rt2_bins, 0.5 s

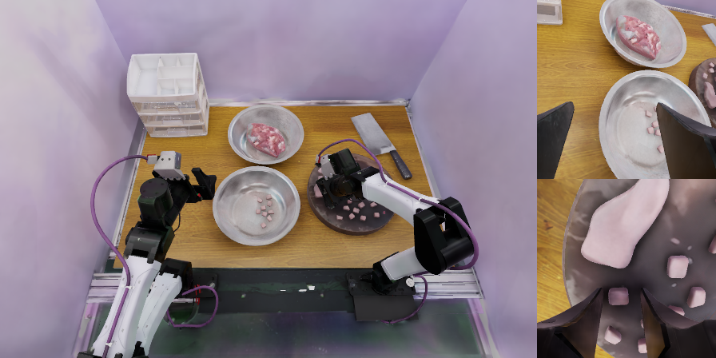R 267 -175 57, 36 21 -91, 51 -86 0, 38. L 250 236 247, 94 -25 -25, -17 -94 30, 86. Camera -169 45 965, 50 -1 -87, -1 -100 0

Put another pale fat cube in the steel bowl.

0 128 128 128 128 128 128 158 128 128 128 128 128 128 0
